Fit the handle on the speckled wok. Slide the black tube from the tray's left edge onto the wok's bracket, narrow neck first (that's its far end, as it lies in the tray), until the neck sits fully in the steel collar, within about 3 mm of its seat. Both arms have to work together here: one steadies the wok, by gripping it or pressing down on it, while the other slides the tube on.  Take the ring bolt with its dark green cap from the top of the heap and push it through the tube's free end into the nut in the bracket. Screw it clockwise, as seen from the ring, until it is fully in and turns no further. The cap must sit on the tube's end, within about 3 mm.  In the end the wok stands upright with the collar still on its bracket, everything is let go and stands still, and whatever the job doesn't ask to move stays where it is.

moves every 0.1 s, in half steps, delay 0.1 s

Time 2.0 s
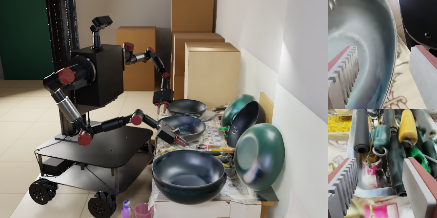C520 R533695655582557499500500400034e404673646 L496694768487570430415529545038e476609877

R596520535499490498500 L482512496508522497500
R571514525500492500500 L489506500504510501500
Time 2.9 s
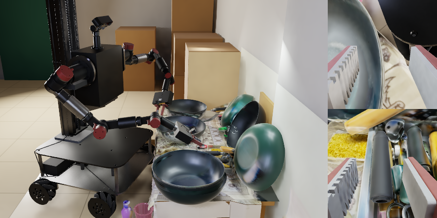C520 R553698663583555506507500400034e421665644 L493696767478573435423528558038e483610874

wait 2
R509502501 L506516498500500500494
R518506502 L511532496500500500494
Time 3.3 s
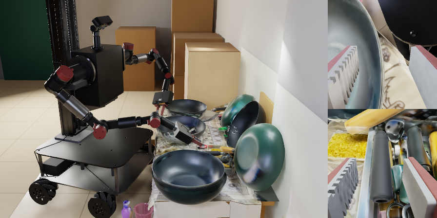C520 R553698663583555506507500400034e421665644 L494696767478573436423528558036e483610873

R533510503 L514540493500500500490
R546512504 L512546493500500500492
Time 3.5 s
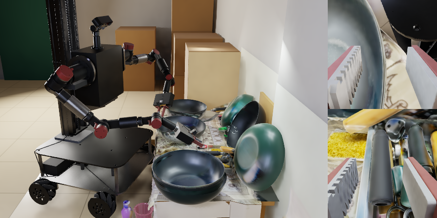C520 R555699663583556506507499400034e423663644 L495700767478573436423528558031e485611872

R546516504 L508536493500500500493
R542516504500498500500 L504524494500500500495
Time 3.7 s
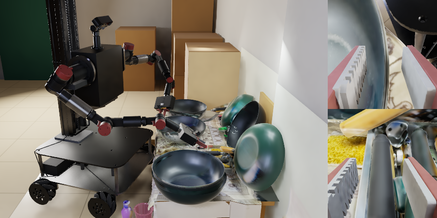C520 R560701664583556506508499400034e428659644 L497705766478573436423528558025e487613870

R531516504 L501512497500500500476
R523518500 L500504500500500500477
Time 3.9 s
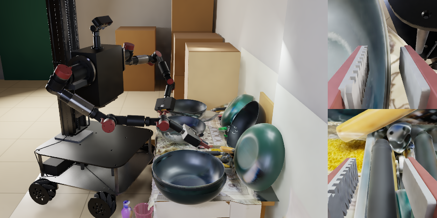C520 R564703664583556507508500400034e432655643 L497707766478573436424528558018e488614869

R515522501 L500500500500500500487
R509522501
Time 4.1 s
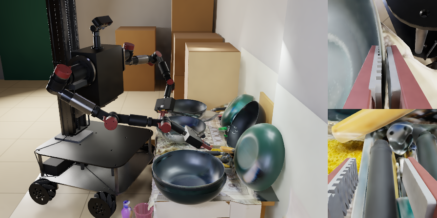C520 R566705664583555507508500400034e435652643 L496707765478573436425529559003e488614868

R505518502
R504512501
